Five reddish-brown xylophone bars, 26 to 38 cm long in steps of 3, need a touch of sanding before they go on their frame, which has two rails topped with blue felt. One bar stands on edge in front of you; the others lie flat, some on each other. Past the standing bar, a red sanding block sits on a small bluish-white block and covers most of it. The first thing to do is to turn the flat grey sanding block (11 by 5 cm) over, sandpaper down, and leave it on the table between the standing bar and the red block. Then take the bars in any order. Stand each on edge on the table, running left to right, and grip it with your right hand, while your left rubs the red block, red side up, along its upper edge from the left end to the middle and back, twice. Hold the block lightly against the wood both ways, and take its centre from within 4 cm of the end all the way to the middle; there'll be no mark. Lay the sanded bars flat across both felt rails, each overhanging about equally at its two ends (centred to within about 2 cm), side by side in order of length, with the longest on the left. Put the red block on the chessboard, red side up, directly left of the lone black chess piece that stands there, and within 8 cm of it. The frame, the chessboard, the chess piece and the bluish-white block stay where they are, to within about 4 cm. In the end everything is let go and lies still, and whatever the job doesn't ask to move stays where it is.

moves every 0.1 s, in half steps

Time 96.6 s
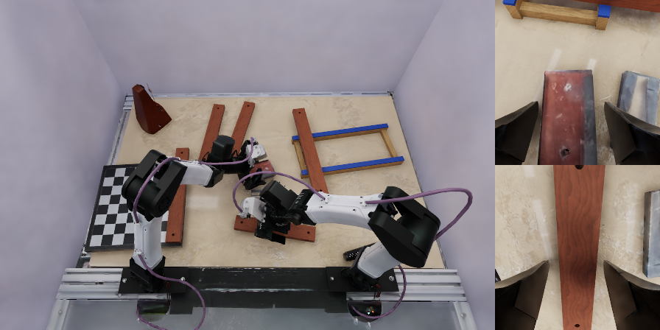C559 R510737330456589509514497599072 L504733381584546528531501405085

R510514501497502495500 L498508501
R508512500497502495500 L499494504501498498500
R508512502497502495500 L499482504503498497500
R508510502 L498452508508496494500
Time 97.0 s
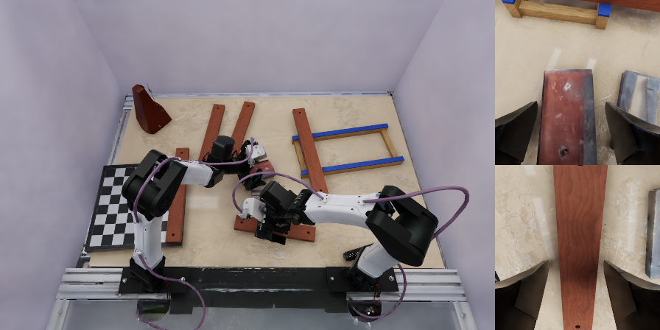C559 R511738330457590508514498599072 L504733381584546528531501405086

R505504504 L494424513510492492500
R503500503501502498495 L466410509505476497500
R501498502500500500495 L438402506497462503500
R502498501500500500460 L395424490479442515495
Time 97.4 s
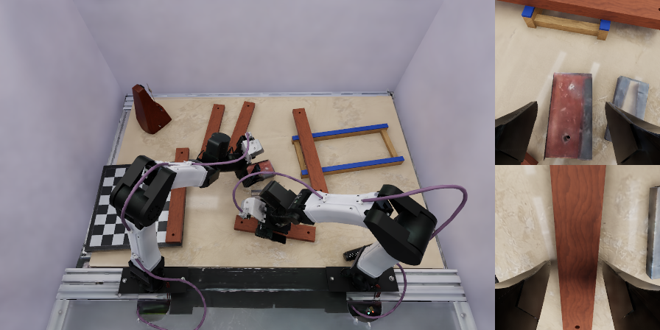C559 R511739330458590508515499599063 L501723381583544536539502408086

R502498501500500500460 L365454477463430523495
R500498500501500498460 L346478464453424528493
R501498498500500500460 L340490456448422529500
R501500498500500500460 L339496451450420530495
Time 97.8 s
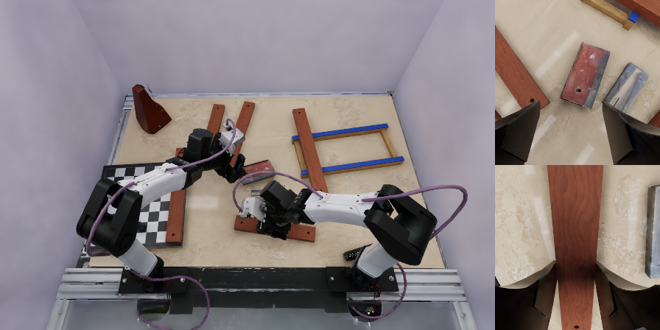C559 R511739330458590508515498599046 L484715379567555550563494423079

R501500498500500500460 L340498450453420528500
R510490492497500495490 L340508450455420527500
R519482484494500490490 L338514449456420525500
R524448482492498490490 L339518451458420526500
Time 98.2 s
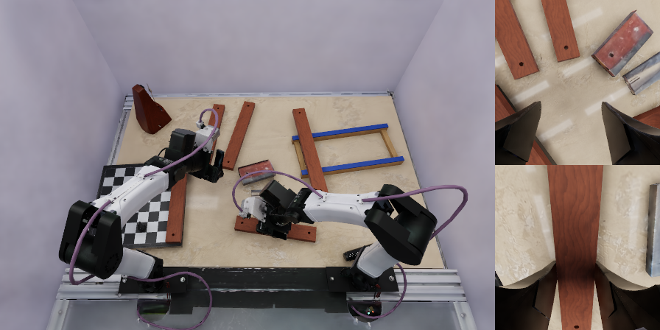C559 R512738330460591506515500599046 L460714373537573557589490456077

R528418483492496490490 L340518450460422526500
R537390500497498495490 L353516453464426523500
R544374520 L364508460469432523500
R574384549503502505490 L397508474474448518500
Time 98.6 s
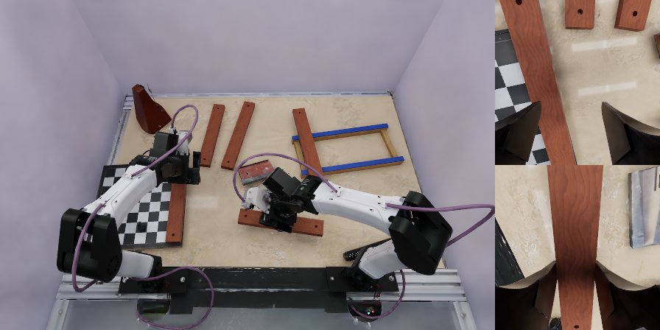C559 R516723332462592507518500598046 L440718367511586550599493490077

R597400562501504504490 L425508487479464515500
R616424576501508502490 L455508496487478511500
R619438581501508502490 L473510499487488509500
R619456589503512505490 L482502497492492508500
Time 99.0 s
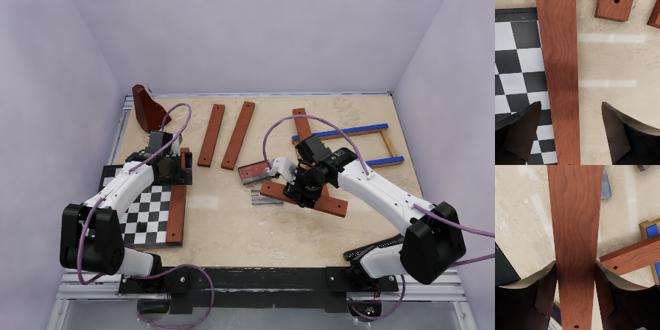C559 R534711347463592514532499595046 L435722366504590544600496500077

R618468593504514507490 L485494500496494507500
R619486595503518505490 L487488503498494506500
R618496597499520504490 L486486505500494506500
R618496599499524504490 L486486505500494506500
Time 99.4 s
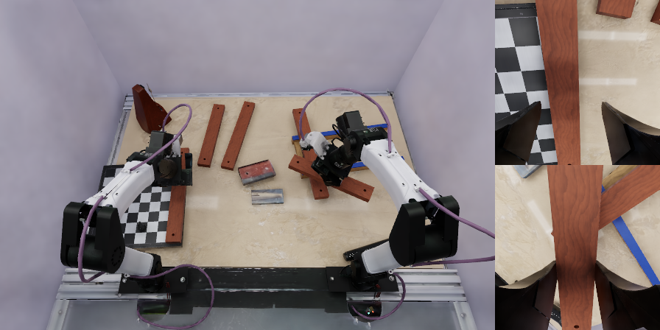C559 R556709364466592521550498587046 L434722365503590543600496500077

R617492603500530506490 L486486505500494506500
R619492603502536507490 L488488505501494504500
R619492601502540507490 L491492504
R618492599502546507490 L494498498
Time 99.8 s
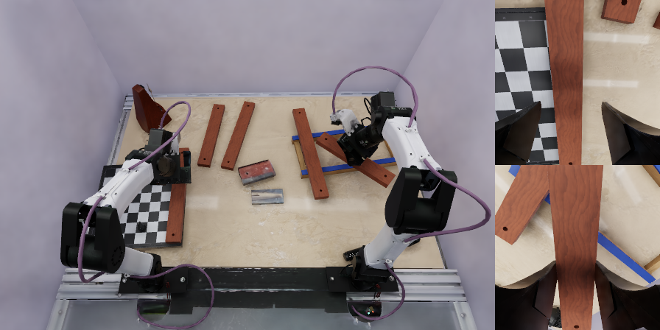C559 R578709381472592528569498573046 L433721366500590543600498503077

R616492598500552506490
R615492596500560506490
R617492596501568504490
R612506591503568503490
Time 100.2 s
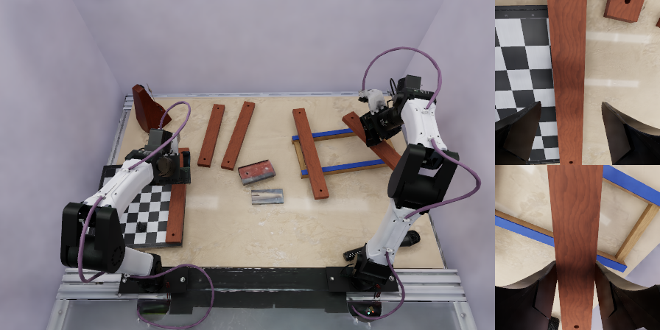C559 R597709398480591537587499550046 L433721366500590543600499503077

R607516586503568503490
R589536570504560501490
R576548564506552500490
R550542545506536500490
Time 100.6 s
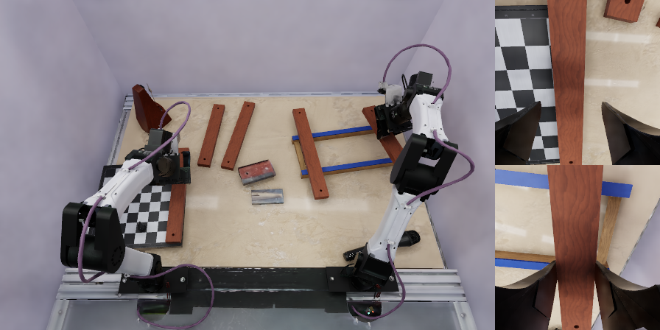C559 R609715406490592539597500526046 L433721366500590543600499503077

R534526534506522500490
R523500529509512498490
R517484528511508497490
R514480525512504495490
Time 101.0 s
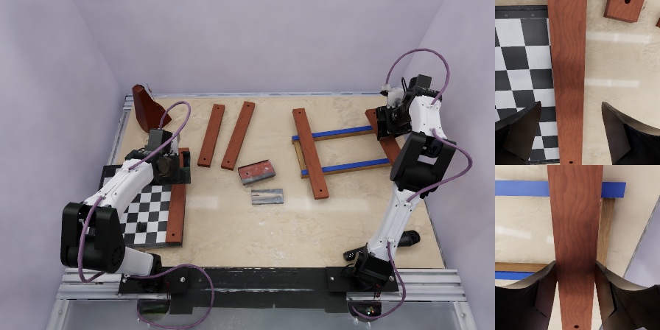C559 R612721408492592538598502517046 L433721366500590543600499503077

R511484520512504495490
R512486518509504496490
R510486517509502496490
R509488513507502496490
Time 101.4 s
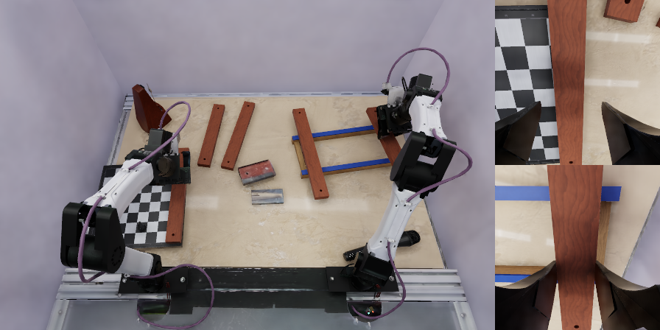C559 R612720410493592540599501516046 L433721366500590543600499503077

R508488510507502498490
R506488508
R503490503
R502492501
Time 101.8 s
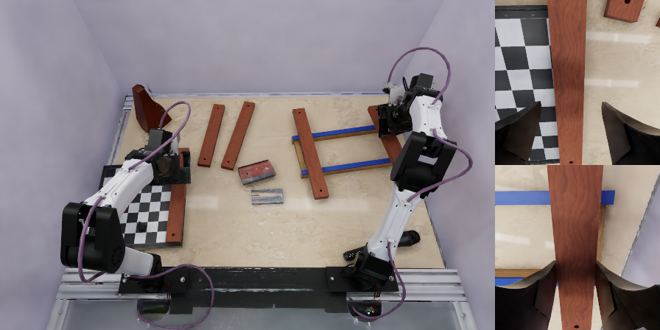C559 R613720411494591541599500515046 L433721366500590543600499503077

R500492500
R498492499
R498492499
R498492499
R498492499
R498492499
R498494499
R498492499
R498494499
R499496504502498499490 L501506498498500501500
R502500507 L499512496494500500500
R504512507505498497490 L498530491487500503500
R506524510507498498490 L497550487479500502500
R504542507 L497566481472500505500
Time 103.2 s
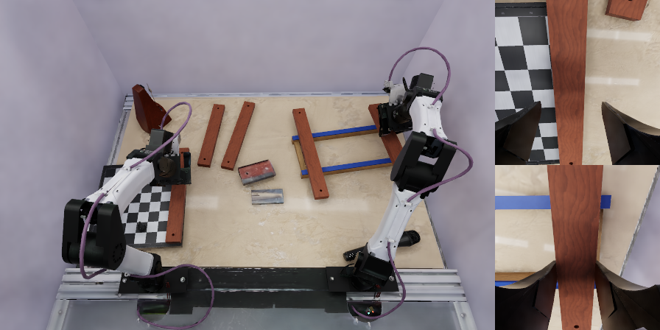C559 R614720412495590544599498515046 L433722366499591541600499503077

R502556499 L496574478468500504500
R502560492 L497558481474500503500
R502558492498498501490 L498544485481500503500
R502548492 L497526489489500503500
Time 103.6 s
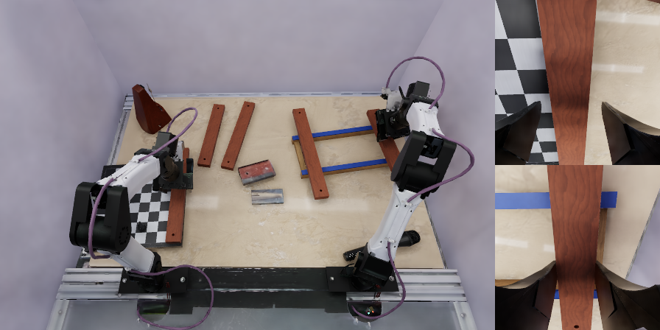C559 R614727411495590544599498515046 L432731363498596529600501503077

R500540492498498501490 L498516493491500502500
R496538491495498503514 L498512493494500500500
R495534488495498503511 L500512494494500500500
R494528490495498503511 L500512494494500500500
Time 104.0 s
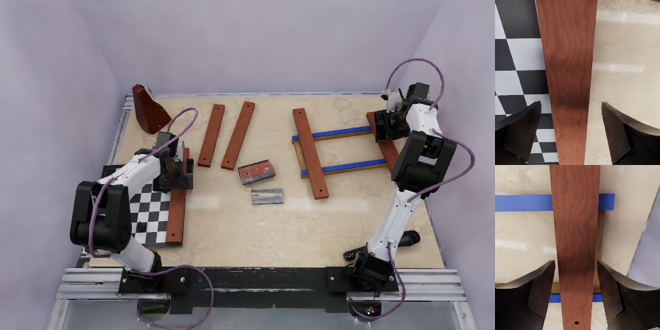C559 R615728412496589545599497514057 L432732363498596529600502503077

R495530488493498502500 L498512493493500502500
R492524483493498504500 L498510493493500502500
R493516481493498504500 L499506496
R490490483495496503500 L499502496498500501494
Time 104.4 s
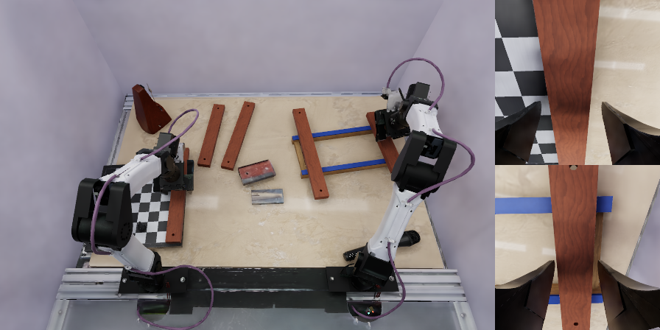C559 R615727412496589546599497514057 L432733363497596527600502503076

R488466482499494502500 L499498498498500499494
R476446473503484505500 L499498498500500500460
R466434466504476507500 L501498498500500500460
R444446439503462513500 L501498498500500500460
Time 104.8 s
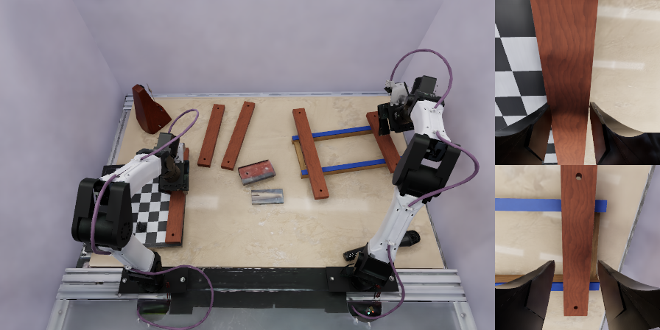C559 R614715412494585552598495519057 L432733363498596526600502503046

R427470411499450520500 L499498498500500500460
R410496384491442526500 L498498499499500502460
R404508374490438528500 L499498498499500502460
R401508371490438530500 L497482487493500502490
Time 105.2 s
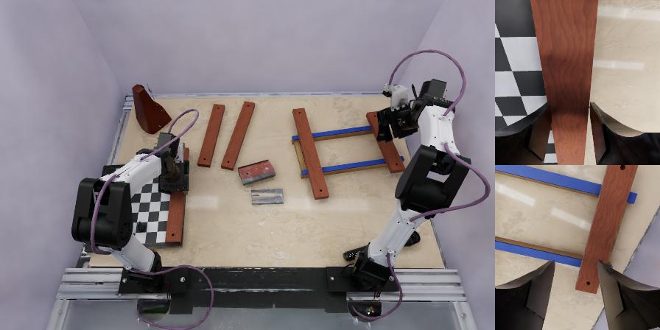C559 R604707398476582552592501540057 L432733363498596526600502503046

R399504370490436530500 L494466476489500503490
R398498374491438531500 L492432475490508506490
R398498374493438531500 L495404482494514507490
R395504376493438531500 L499390496503532511490
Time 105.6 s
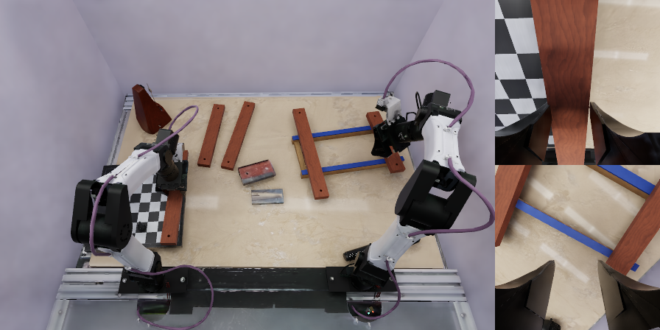C559 R593702383457579545577506563057 L432727359496598519600503501046

R395506378495440532500 L502388509510546515490
R389510382497440532500 L509408507513560520490
R385514383499442533500 L512428501512570524490
R379516384499442533500 L519444497516572525490
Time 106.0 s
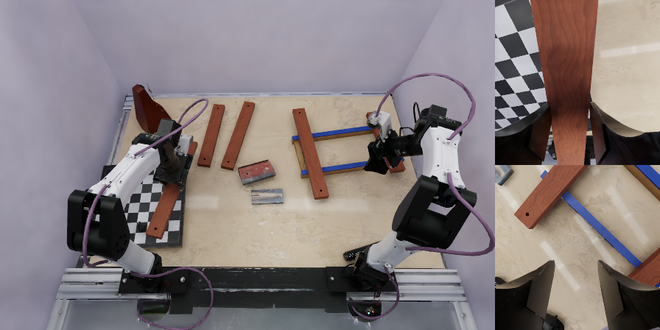C559 R582700369442573536559507581057 L434716360495597524596511475046

R376516385500442531500 L525450501520572526490
R373514388500442531500 L532456503526572526490
R375512389497446532500 L537466500529570524490
R393514400494454529500 L539480494528570526490
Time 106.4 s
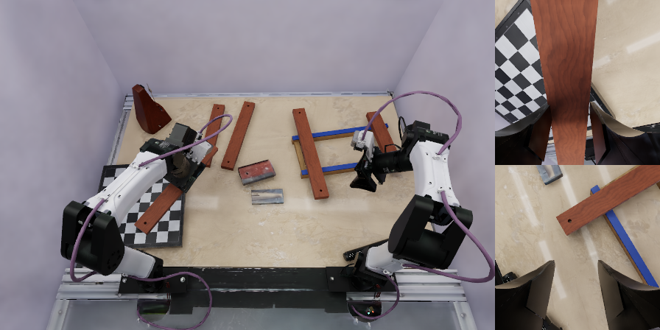C559 R567700355430567524536504593057 L440711357496594533580523444046

R409516410488462528500 L541486495529568524490
R432518431483474524500 L554484498535564524490
R449520444480484521500 L566480500540562519490
R462522456476490518500 L584476496547560517490
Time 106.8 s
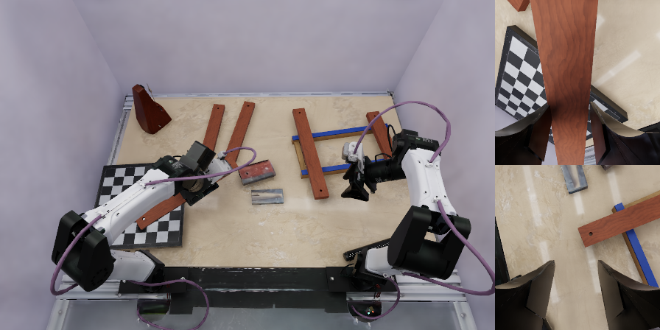C559 R560701349425564517524503597057 L449712351499591541553535423046

R467520460476492518500 L597474494551556512490
R469520462474492518500 L610472491554552509490
R469522462474494518500 L619472491555548505490
R469524460472494517500 L637468486558544501490
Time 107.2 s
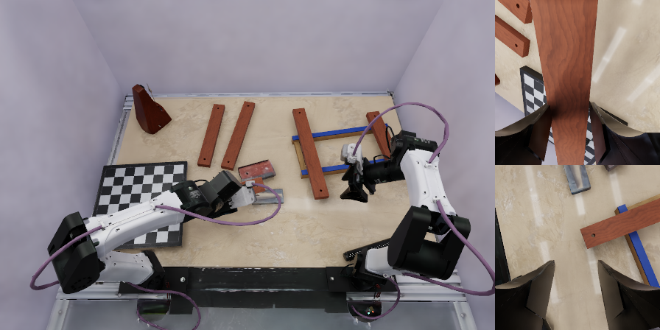C559 R560701348424563515523504597057 L466712344510584554522551417046

R469524460470494517500 L650468481559540496490
R469524460470494517500 L662476478556534493490
R469524460470494517500 L667482475553528490490
R469526460468494518500 L659488480550520485490
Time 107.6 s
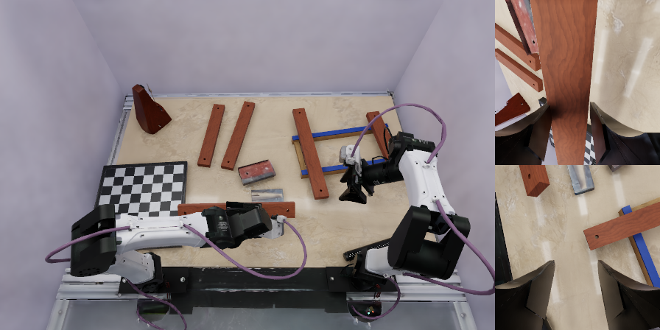C559 R559702348424563514522505598057 L487716335522575563498565424046

R471526461468494518500 L659488482547516480490
R471528461468494518500 L652490490542510476490
R470528459468494518500 L642494496537506477490
R470526459468494518500 L628492510531502479490
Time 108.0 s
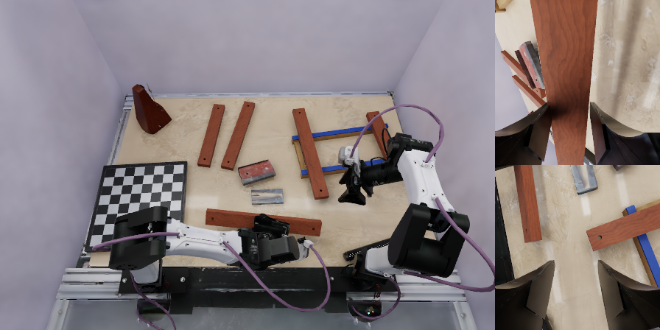C559 R558703347423563512521507598057 L504723329529568567490572431046

R469524460468494518500 L615490519524498482490
R471524461470496517500 L595478524519496483490
R473522462470496517500 L578468526519494483490
R475520464470496517500 L551460525519494483490
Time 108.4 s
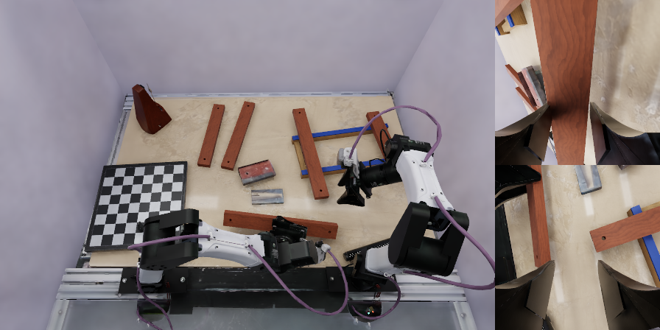C559 R558704346423563510520509598057 L518728330531566568489574433046

R476516466473496515500 L533458522519494484490
R476516466473496515500 L523458521516494486490
R476516466473496515500 L521460520516494486490
R477514469475496514500 L521460520516494486490
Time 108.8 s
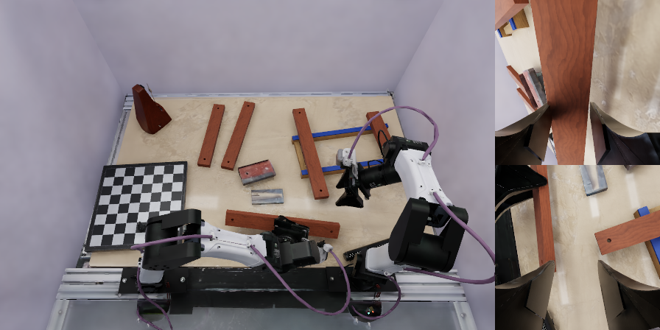C559 R556706344421561505519516597057 L519727330531566569489574434046

R484508477482498512500 L522460518516494486490
R492500485492500506500 L522462517516494486490
R496498493 L517468513511494489490
L508480510508496492490
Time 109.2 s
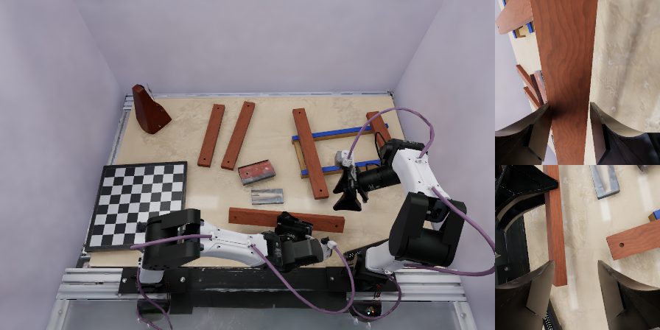C559 R554706342418558501517522596057 L522723332533560573495578438046

L500492506
L496500501
L494504498
L494506498
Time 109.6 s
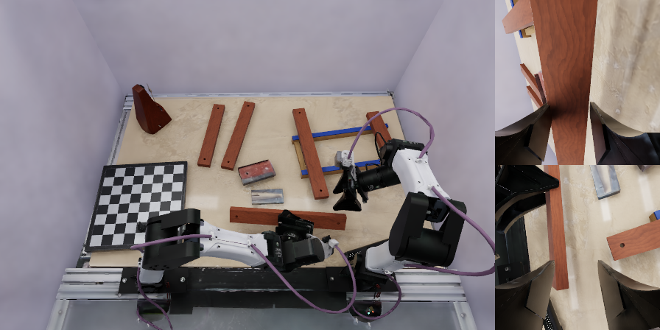C559 R554706342418557501517522596057 L523722333534558575497580440046

L494506498
L495506496
L495506496
L494506498
L494506498
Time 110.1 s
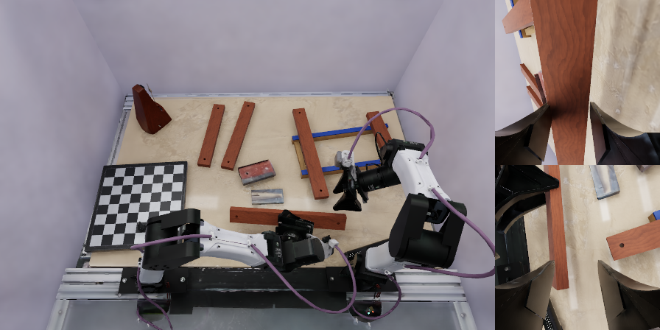C559 R554706341418558502517522596057 L523722333534558575497580440046

L494506498
L497506497
L498504499
L501500498
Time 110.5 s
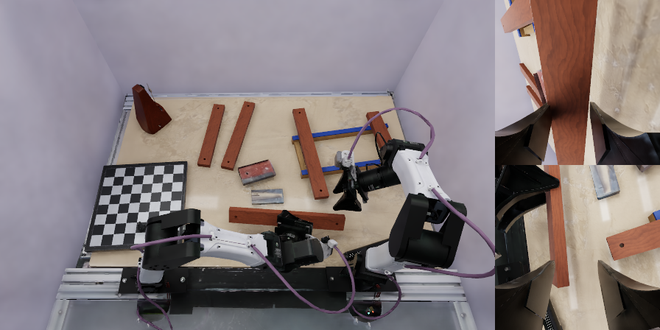C559 R554706342418558502517522596057 L522723333533558574496580440046

hold
R501506498496498501500
R498512491491498502500
R491528479478496504500
R485544465467494506500
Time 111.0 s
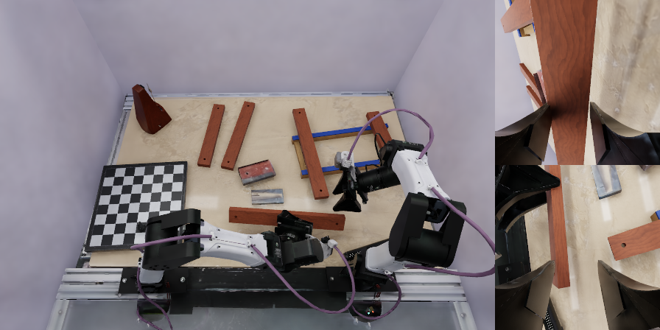C559 R554708340418557500517525595057 L522723333533558574496580440046

R479560455456490509500
R478566450452488510500
R480562453454488508500
R482558453456490509500
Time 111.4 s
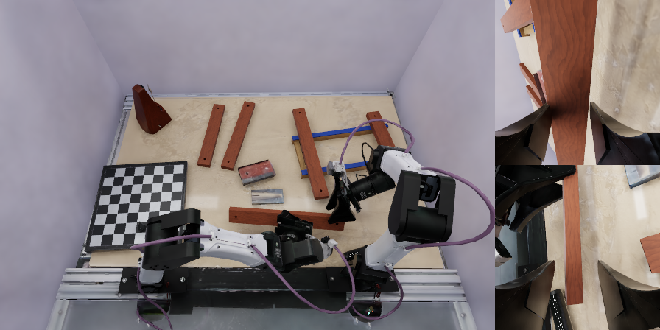C559 R550717333415550482511548587057 L522723333533558574496580440046

R485544465469492506500
R490532475476494504500
R494518486487494503460
R496508493493496502460
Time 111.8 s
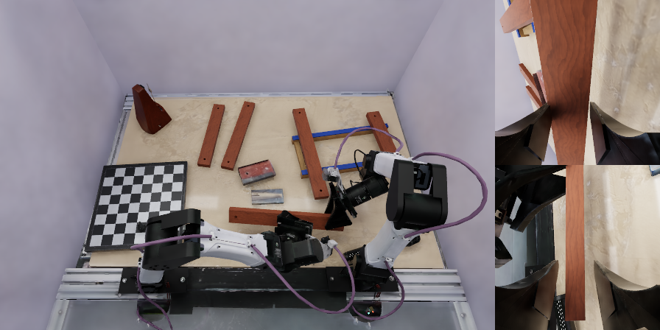C559 R549721330415546475508557582047 L522723332533558574496579439046

R498504493494496500460
R499502496496498501479
R499502496496498501479
R499502496498496501479
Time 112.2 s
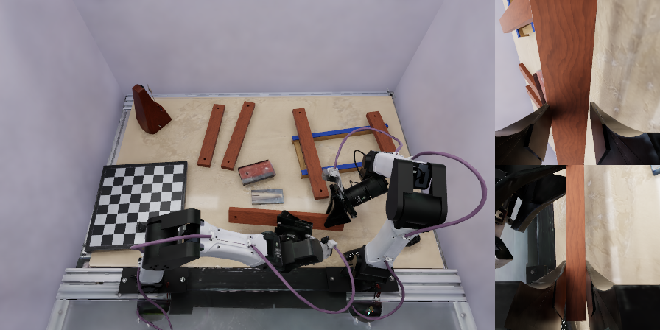C559 R549721329415546475508558581021 L522723332533559574495579439046

R499502496 L500498500500500500531
R501502496 L502498501501500498531
L502496501501500498529
R497492497
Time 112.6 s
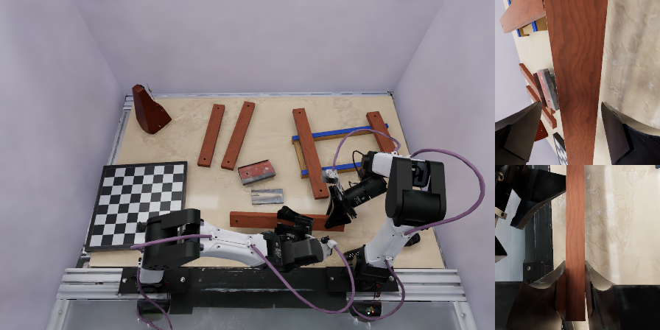C559 R550723329417548473506558581020 L522723332533558574496580440076

R494486498496504505490 L494492492499498502500
R492486498496504505490 L486488484
R492486498495504505490 L484468469492502498500
R492486498495504505490 L485450456488506492500
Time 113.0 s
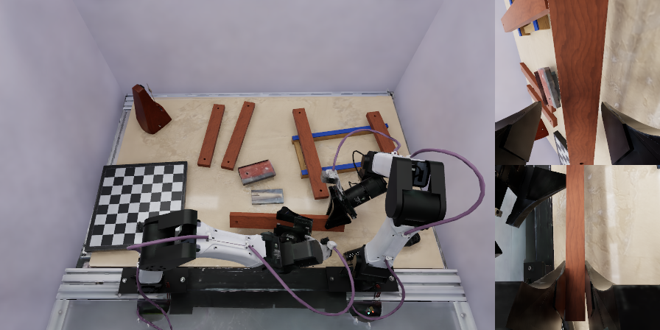C559 R549723329416547472506558581020 L521721331533558574495579439076

R496494507512504503490 L492436485474512474505
R499508518529502500490 L500432516462518458505
R502512523555502496490 L495448565451522445509
R503514528574502495490 L492470604444526439506
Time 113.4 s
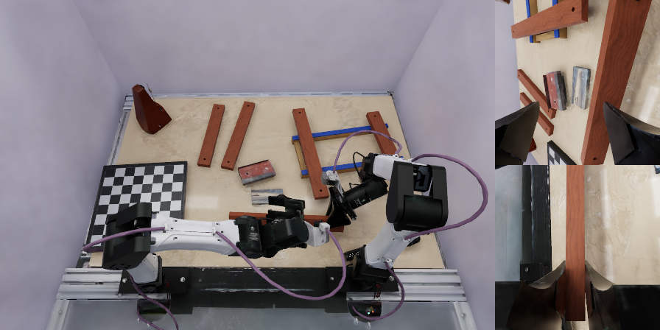C559 R549723328416550477506550586020 L518705336550558565512569429083

R504512530589502493490 L494500619445530435505
R504512536595502493490 L504516613446536431500
R506516539591502494490 L508536608449538430500
R505516541586502497490 L507544604449538428500
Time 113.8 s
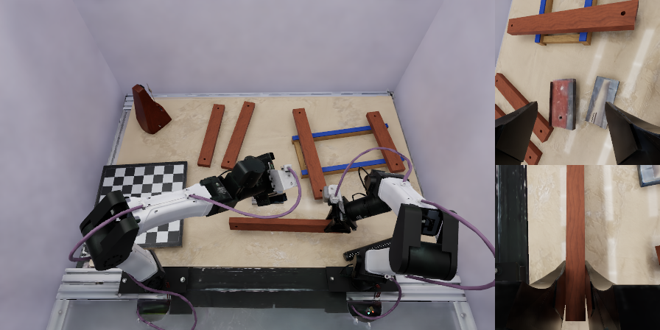C559 R549725327419559496506514599020 L510704363568551553531545416086

R505522541566504500490 L503562602450534432500
R503528540551504502490 L496584596448530440500
R500530537534504503490 L495596565453524458500
R497530532523504506490 L498586545460516470500
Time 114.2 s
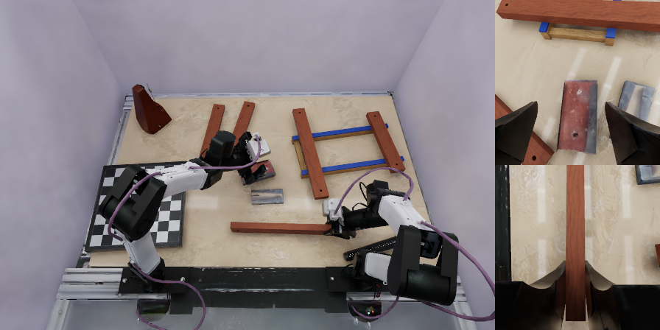C559 R550731326421560506505497600020 L502718382578546542538518409086

R496524524514506508490 L517548515477516479500
R496522515506506508490 L530520498486516484500
R498518514505506505490 L528510487491516487500
R500514515505504504490 L522510487491514489500
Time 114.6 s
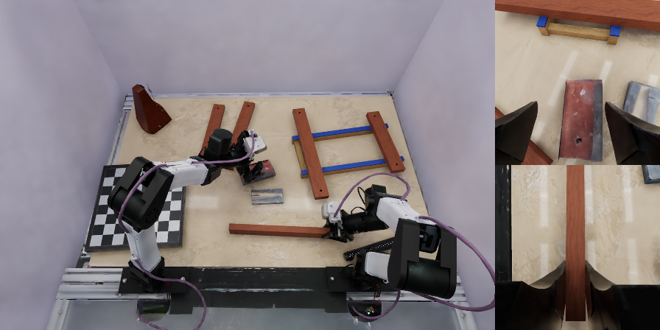C559 R548734324418558505506500600020 L503721384581544539538512408086

R501510519508504502490 L520514487490512491500
R503508519508504500490 L518516486489512493500
R504506522510504501490 L520516487491512493500
R504506522510504501490 L518518486491512493500
